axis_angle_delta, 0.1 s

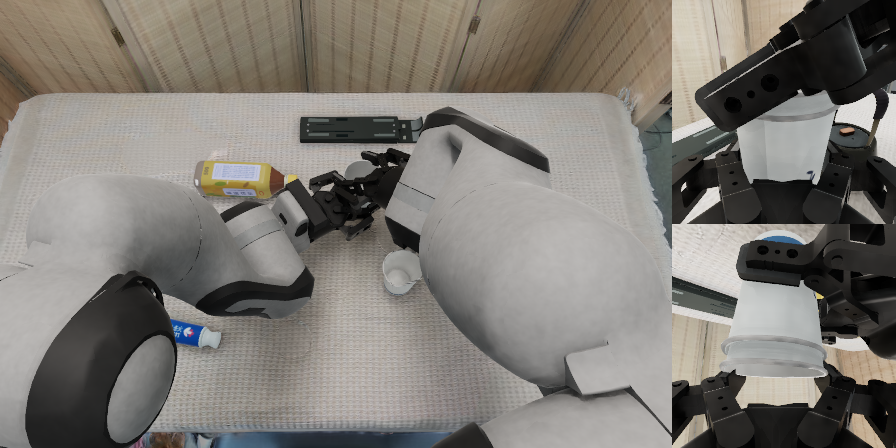R 603 -88 152, 68 53 -51, -60 80 4, 62. L 589 -115 91, 49 -86 -15, -87 -50 0, 58. Camera 197 -29 856, 39 -3 -92, -7 -100 0

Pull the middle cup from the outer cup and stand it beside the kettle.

right position: -0.2 -0.4 4.6; rotation: -0.44 0.89 0.10 0.7; gripper: 6.2
left rotation: -0.36 0.93 0.04 0.1; gripper: 5.7
